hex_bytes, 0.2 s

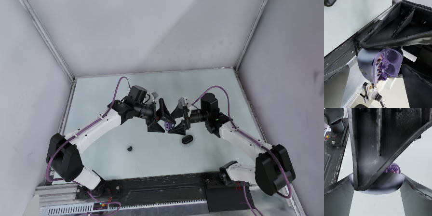R 20 728 401, -99 13 -9, -9 1 100, 64. L 12 723 395, 83 56 6, 55 -83 6, 80. Camera 956, -1 83 56, 100 2 0

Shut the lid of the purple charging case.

800800800800800800BAE80A7E58357F48037FD0F8
